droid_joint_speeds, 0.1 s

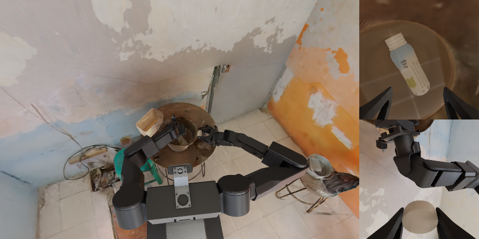R joints -49 65 66 -114 117 -19 -6, 387 -141 343, 41 88 -25, -91 40 -9, 39. L joints 55 -6 -71 69 81 55 -53, 526 -31 126, 22 -25 -94, 3 -96 27, 65. Camera -164 7 1325, 56 -3 -83, -10 -99 -3

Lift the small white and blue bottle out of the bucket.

[0.04, 0.00, -0.04, 0.00, 0.00, -0.01, -0.01, 1.00, 0.00, 0.01, 0.00, -0.01, 0.00, 0.00, -0.01, 0.34]
